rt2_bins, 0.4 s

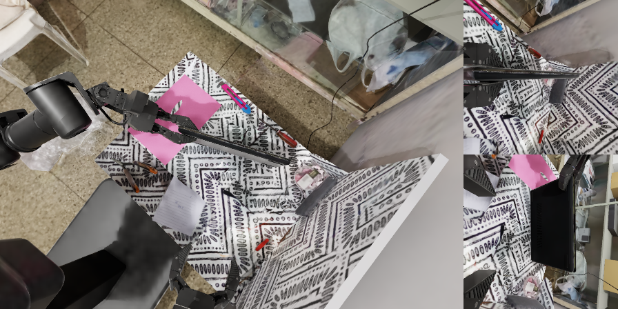R 260 -342 214, 76 22 -61, 28 -96 -1, 108. L 478 -113 194, 29 -75 -59, -95 -28 -11, 21. Camera 388 -315 861, 15 11 -98, 55 -83 0

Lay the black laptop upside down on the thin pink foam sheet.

0 128 128 128 128 128 128 0 136 130 129 123 139 128 255
